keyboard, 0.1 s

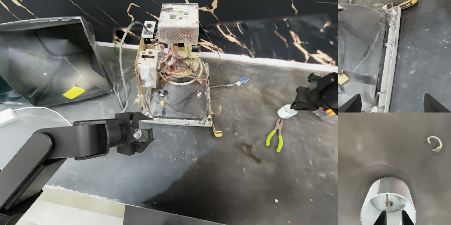R 526 482 303, 6 99 14, 94 -1 -35, 13. L -55 375 158, 67 63 39, 7 47 -88, 55. Base. Camera 540, 0 87 50, 100 0 0

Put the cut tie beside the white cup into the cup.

R> d9 r5 w5 e1
